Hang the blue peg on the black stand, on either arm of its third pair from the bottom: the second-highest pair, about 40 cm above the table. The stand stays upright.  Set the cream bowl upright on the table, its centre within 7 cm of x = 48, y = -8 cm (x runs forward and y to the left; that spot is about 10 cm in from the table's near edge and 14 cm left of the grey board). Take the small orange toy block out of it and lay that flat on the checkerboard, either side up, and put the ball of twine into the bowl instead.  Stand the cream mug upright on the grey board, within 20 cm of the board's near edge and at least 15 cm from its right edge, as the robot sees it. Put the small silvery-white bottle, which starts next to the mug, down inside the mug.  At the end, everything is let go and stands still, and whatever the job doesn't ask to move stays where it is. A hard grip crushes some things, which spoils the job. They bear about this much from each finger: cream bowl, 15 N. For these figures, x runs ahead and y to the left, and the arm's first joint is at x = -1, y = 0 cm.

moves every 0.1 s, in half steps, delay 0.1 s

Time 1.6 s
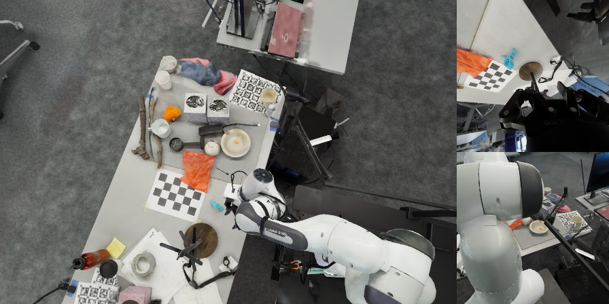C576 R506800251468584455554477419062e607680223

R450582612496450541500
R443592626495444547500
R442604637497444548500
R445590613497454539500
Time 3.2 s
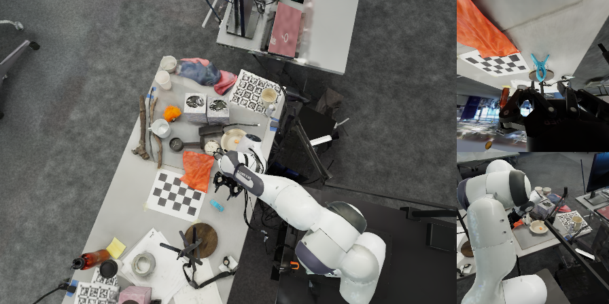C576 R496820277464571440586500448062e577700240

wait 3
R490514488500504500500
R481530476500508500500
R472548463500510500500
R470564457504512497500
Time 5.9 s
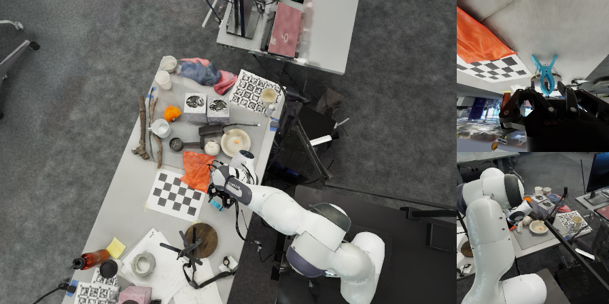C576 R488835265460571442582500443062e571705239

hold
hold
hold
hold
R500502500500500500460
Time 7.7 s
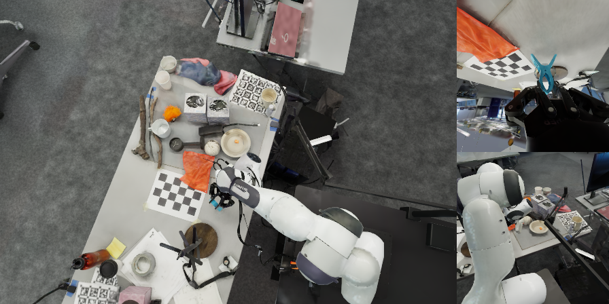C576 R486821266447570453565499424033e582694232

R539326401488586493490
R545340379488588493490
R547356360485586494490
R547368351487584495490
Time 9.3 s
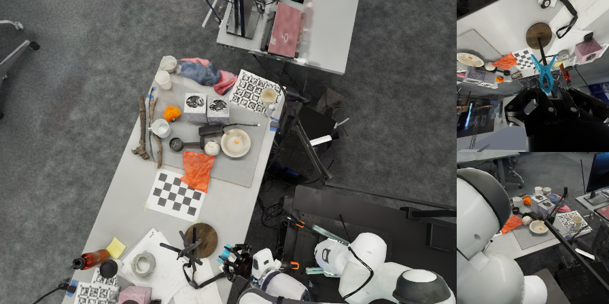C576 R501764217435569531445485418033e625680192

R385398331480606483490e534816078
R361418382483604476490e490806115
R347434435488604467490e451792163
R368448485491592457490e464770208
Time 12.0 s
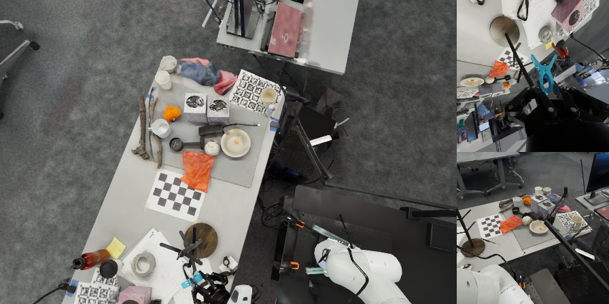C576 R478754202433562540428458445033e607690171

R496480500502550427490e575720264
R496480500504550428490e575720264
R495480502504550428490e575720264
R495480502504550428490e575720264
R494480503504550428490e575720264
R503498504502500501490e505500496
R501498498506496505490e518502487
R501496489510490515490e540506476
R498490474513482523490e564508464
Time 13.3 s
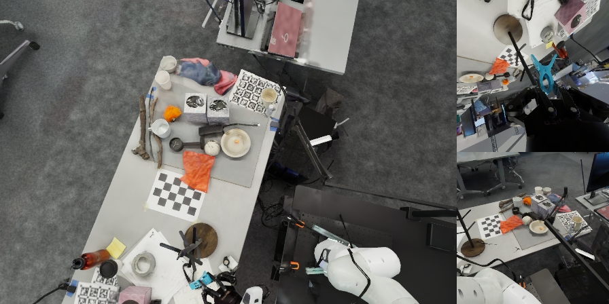C576 R485755199428557539433458438033e618690168

R491480375494434533490e638530464
R501490374489436526490e631530474
R511508375485440515490e616530482
R510516390486450506490e590528484
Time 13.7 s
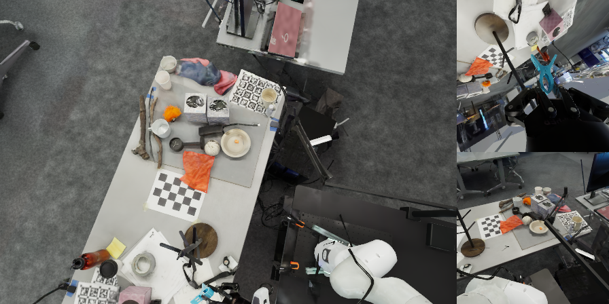C576 R489753187414547521455451425033e635691166

R498508418488462505490e558524483
R484504431491470504490
R476502438491472504490
R473500440490474502490
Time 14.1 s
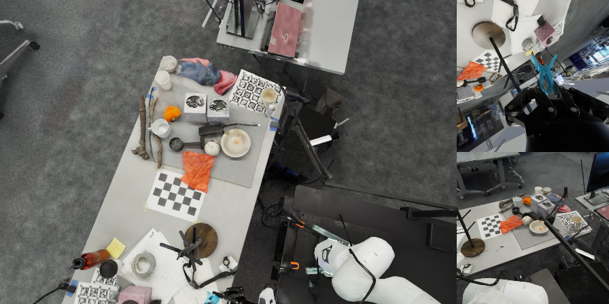C576 R492754184413546516460450424033e642693166

R471498439490474502490
R472498438490474502490e511512488
R474502437490474502490e511512488
R482508441490478502490
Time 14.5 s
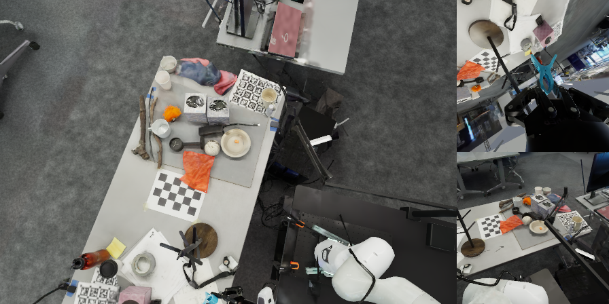C576 R490753183412545513463449423033e643693165

R486510450493482501490
R490508459494484499490
R491508466496488500490
R494508477496492498490
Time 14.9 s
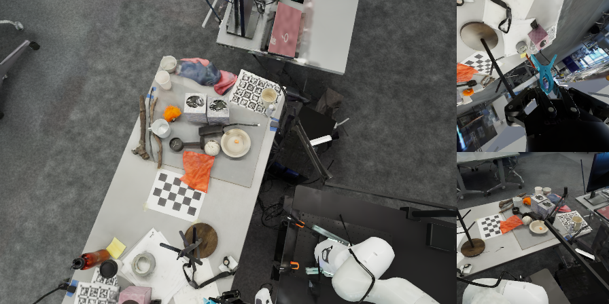C576 R489753179411545507467447422033e644695164

R496506486
R497506494
R497504496
R498504499
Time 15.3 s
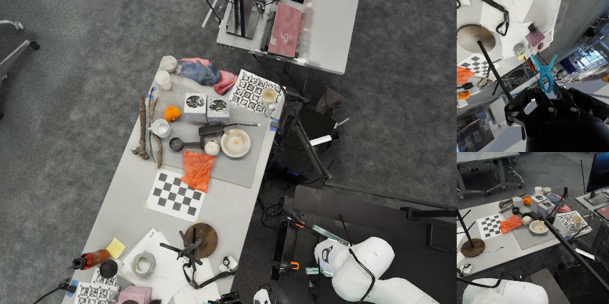C576 R489754177411545504469446421033e644695163

hold
hold
hold
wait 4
R496498500e497498501
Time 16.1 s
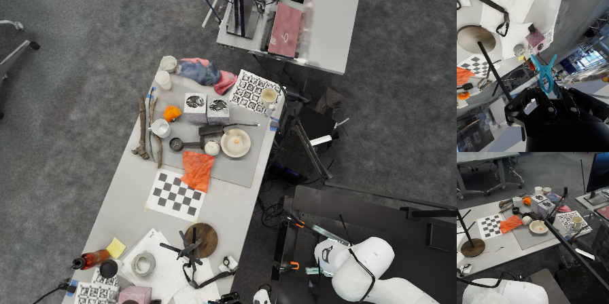C576 R489755177411545504469446422033e644695164

R490492497499498502490e496500498
R482484491497496501490e496502495
R473476483495494502490e492502494
R463466476494492503490e489504492
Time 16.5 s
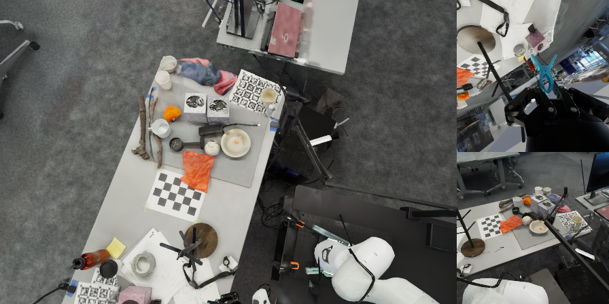C576 R487754176411546503470446422033e643695164

R458460469492490503490e486504488
R453456464491490500490e484506487
R451456461490490497490e483508484
R450458458489490494490e480508483
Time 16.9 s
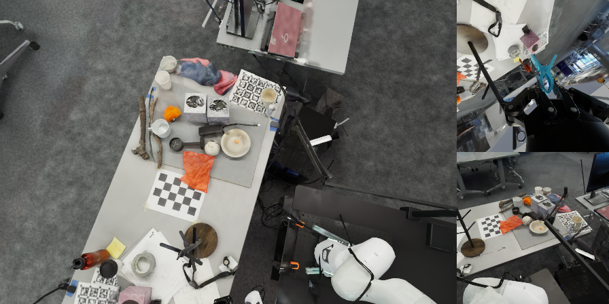C576 R481749172412547496473443422033e641695163

R453464457491490491490e479510480
R453470460491492486490e477512479
R458480464493496483490e476514476
R465488472495500479490e475516475
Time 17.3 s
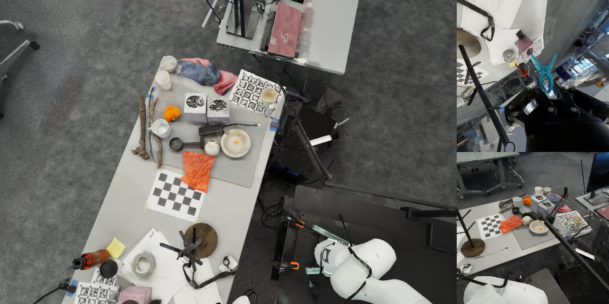C576 R476746167415552490473442423033e638695162

R471496482498504474490e475518474
R477504492500510470490e474518473
R483510507502516470490e475520471
R488514523507524470490e473522470
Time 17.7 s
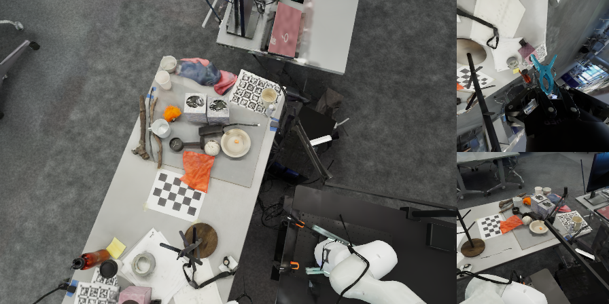C576 R472748165425566491462446425033e633695161

R496518538511530470490e473524470
R500518552516536470490e473524470
R507516565518540471490e473524470
R510510575520544474490e472524472
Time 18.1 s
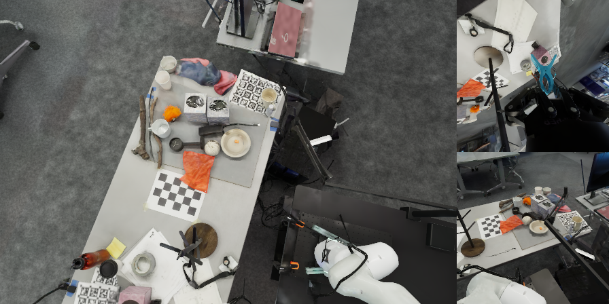C576 R472753173438578506442459429033e629696159

R513502583522546480490e474524473
R515496587523546483490e475522475
R517490588524546485490e475522475
R519484584523544490490e476522476
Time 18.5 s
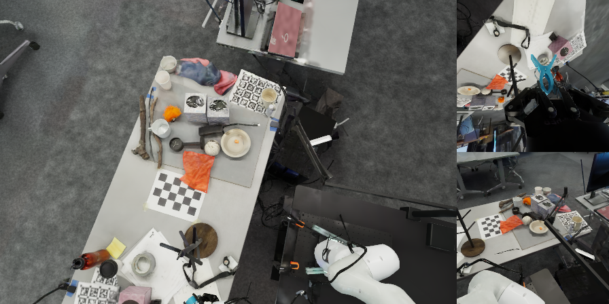C576 R474755187451583527424474441033e625697158

R517478579523542494490e480520478
R518476568522536496490e483520480
R516476556520532497490e485518481
R513476541516524499490e490518481
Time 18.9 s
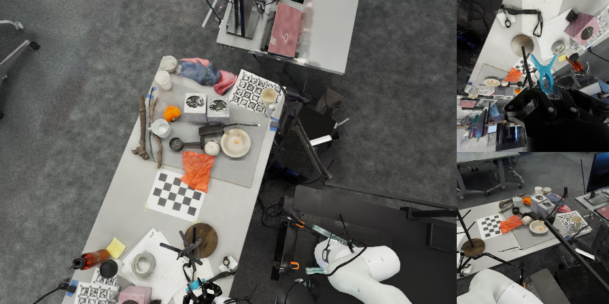C576 R477754199460580544413482455033e622697157

R509478525513518500490e491516482
R506482510509510500490e495516484
R503486499507506499490
R501488494
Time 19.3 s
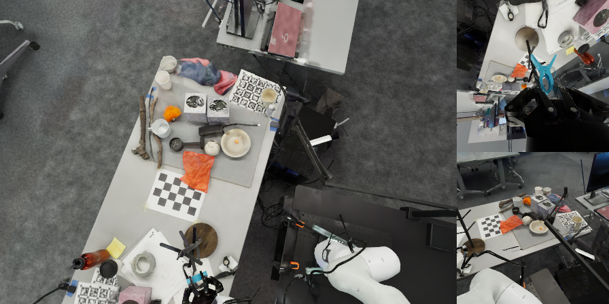C576 R478753203463579550410484460033e621698156

R501488494
R500488496
R500488496
R499492497
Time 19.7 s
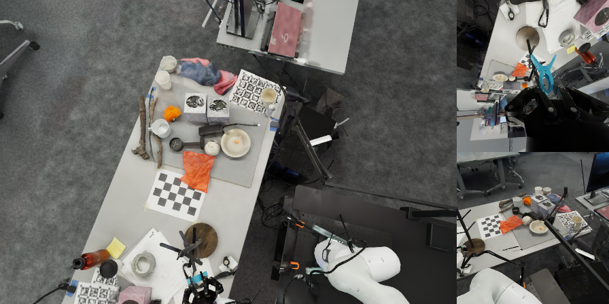C576 R478751202464578552410485460033e621699155

hold
hold
hold
hold
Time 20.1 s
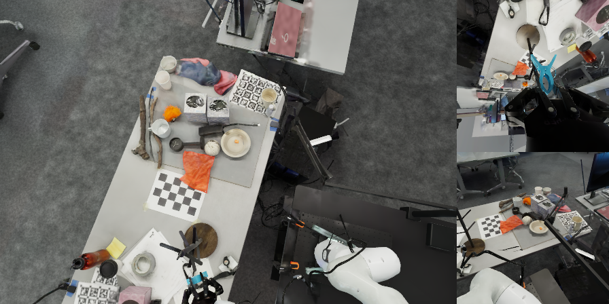C576 R478751202464577553409485460033e621700154

hold
R500502496
R500502496
R500502496
R500502496
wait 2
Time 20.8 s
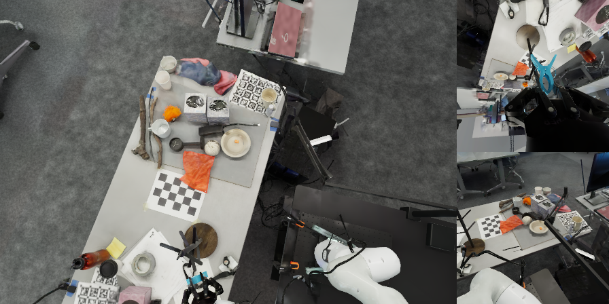C576 R478751202464577552409485461033e621700154

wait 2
R498504508498500499490
R494508515498504499490
R492512523
R489516530
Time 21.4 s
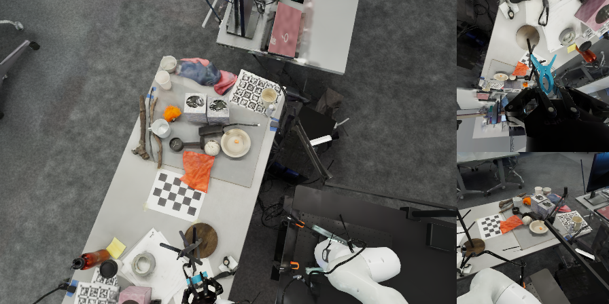C576 R478751203465578552409485462033e620700154

R486516531
R484516530
R480516530
R477518531
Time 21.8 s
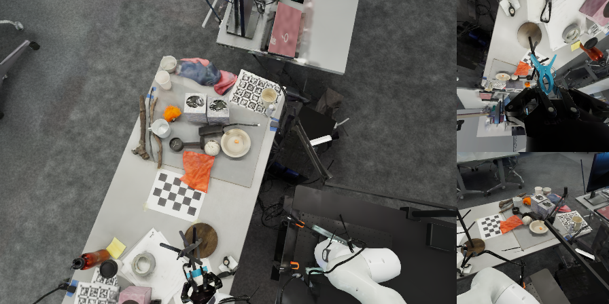C576 R478753208467578554408486464033e618700155

R474520536
R471524541
R472526544499494502490
R473528547497494501490
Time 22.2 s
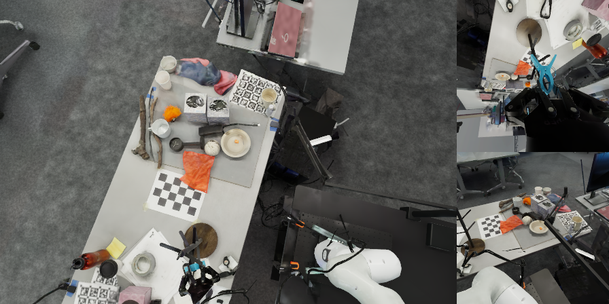C576 R475755213467578554407485465033e614700156

R478528538497494501490
R482528529497492501490
R486522518499492502490
R491516509500492500490
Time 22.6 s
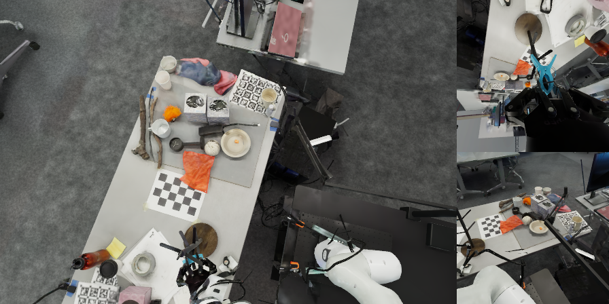C576 R473758218467578553407485466033e611699157

R494512503500492500490
R494508503500492500490
R494508503500494500490
R494506503500494500490
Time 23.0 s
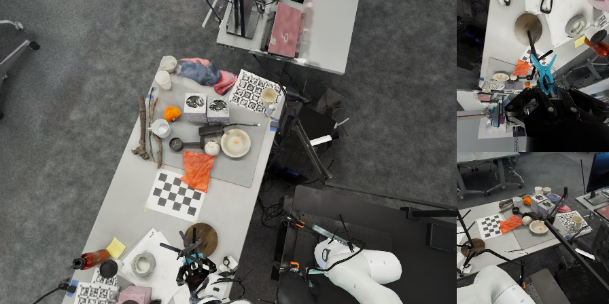C576 R473759218467578553408485465033e611699157

R495508504
R497506505
R498504504
hold
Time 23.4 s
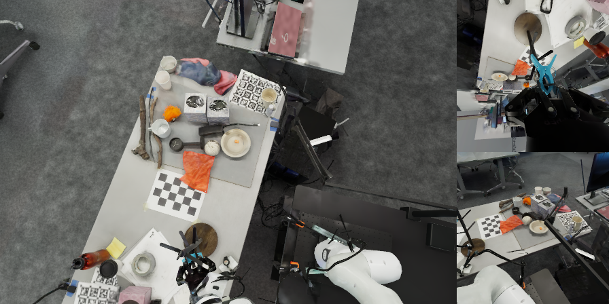C576 R472760218466578552408485463033e610699158

hold
hold
hold
hold
R502496501502500501539
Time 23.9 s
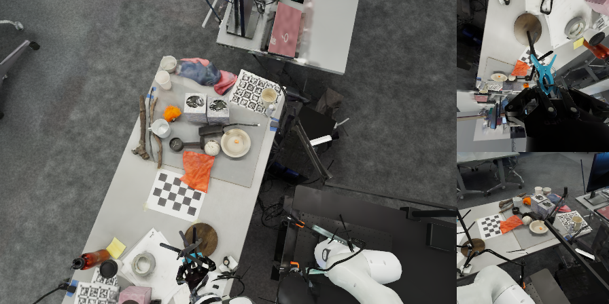C576 R472760218466578552408485463033e610698158

R502496501502500501539
R502496501502500501539
R502498501502500501530
R502498501502500501521
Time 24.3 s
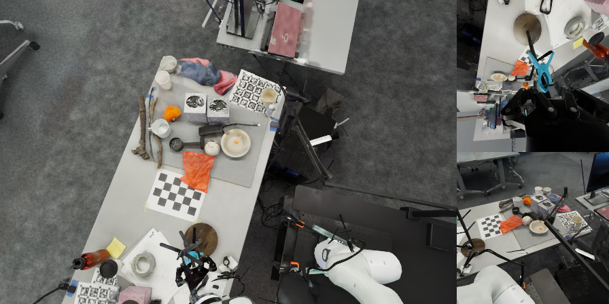C576 R472760218465578552409484463061e610698158

R504498500502500501511
R514484482
R523472465
R540454437
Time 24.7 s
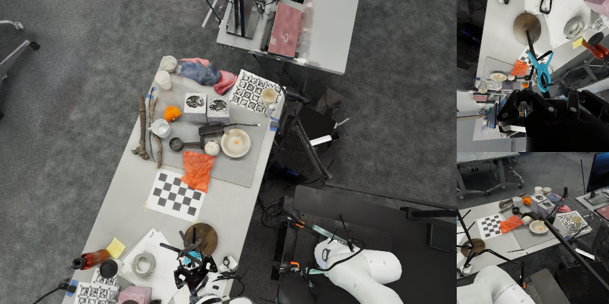C576 R471759217465578552409484462072e611698158

R554442418
R567440390504484497500
R572440371506466497500
R589454400510446494500
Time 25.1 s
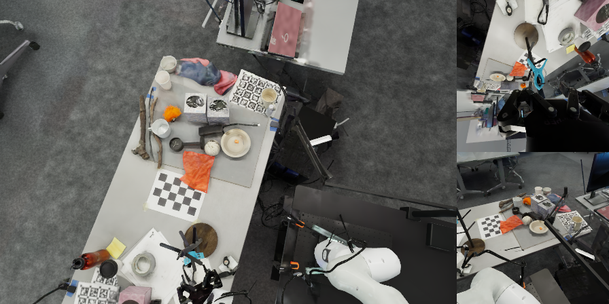C576 R477750201460578548413483453072e624697159

R606468440514432491500
R617488535514426491500
R624506608513422493500
R627520657511420492500
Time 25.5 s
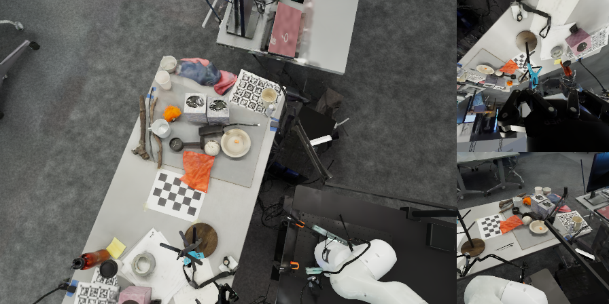C576 R490745195449577538431490428072e642694164

R631528673508418493500
R624534669505416494500
R615534660505414496500
R594546656504414500500
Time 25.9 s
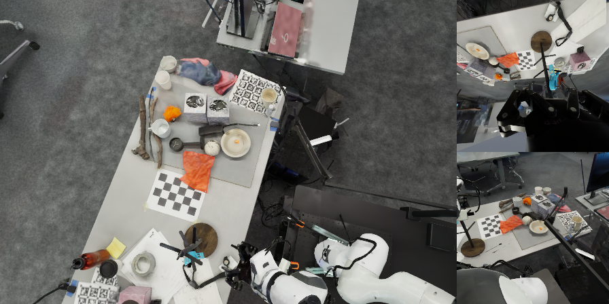C576 R507749224442579520465499406072e658689184

R575556654502414505500
R541576655498418508500
R513592656497420510500
R488608661495422509500
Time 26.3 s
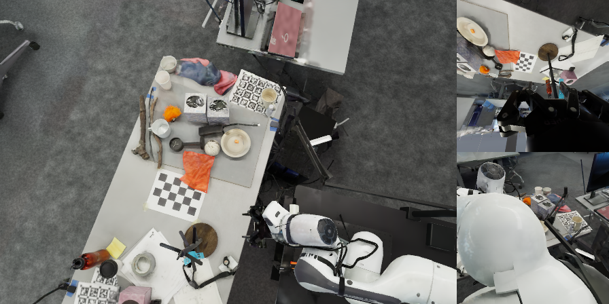C576 R520760251439579495509501400072e663687208

R469614667495426509500e355458668
R459610668500448496500e314454622
R454604673508468481500e279454572
R454598670513484471500
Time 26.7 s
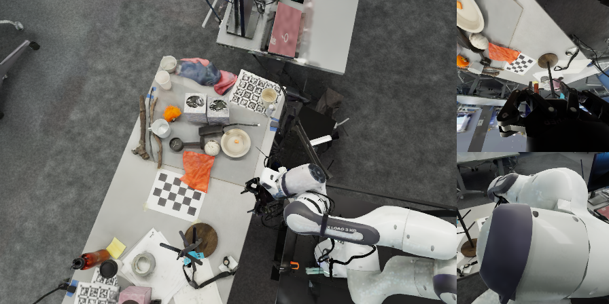C576 R520779274442578476537499407072e647683227

R453594663517492464500
R455596659518496462500
R456600665520500461500
R459606668521500459500
